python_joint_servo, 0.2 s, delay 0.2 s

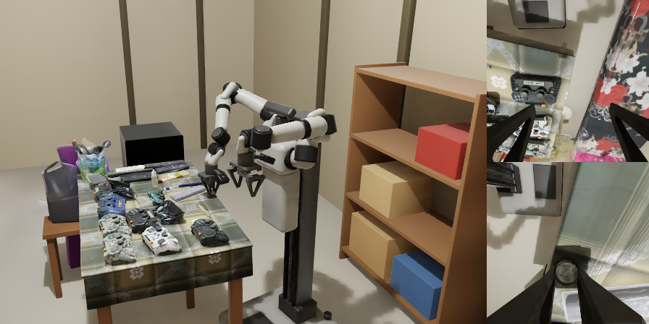R joints -119 65 -114 -135 35 43 -47, 285 -153 17, 0 0 -100, 100 6 0, 25. L joints -112 58 -93 -69 31 -89 -100, 390 271 211, 0 0 -100, -1 100 0, 89. Torso joints 519. Base. Camera 1161 1433 816, -52 -79 -34, -84 55 0
right.servo_j([-2.084, 1.126, -1.984, -2.362, 0.609, 0.744, -0.829])
right.gripper.move(0.025)
left.servo_j([-1.950, 1.011, -1.620, -1.206, 0.544, -1.561, -1.737])
left.gripper.move(0.089)
torso.move(0.519)
base.move(0.000, 0.000, 0.000)

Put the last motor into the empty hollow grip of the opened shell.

right.servo_j([-2.153, 1.155, -1.950, -2.361, 0.625, 0.746, -0.939])
right.gripper.move(0.019)
